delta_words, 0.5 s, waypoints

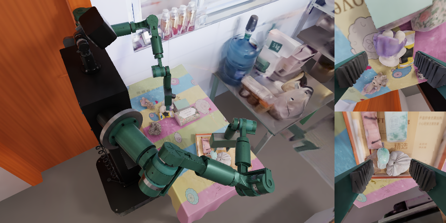R 299 1106 533, 0 100 6, 100 0 3, 62. L 0 1153 888, 0 100 -3, 7 -3 -100, 79. Camera 1230, 0 81 58, 100 0 0

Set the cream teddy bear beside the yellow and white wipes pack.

R right 2 down 2 near 4 tipaway 0 open 1 L down 14 near 1 ccw 1 open 1
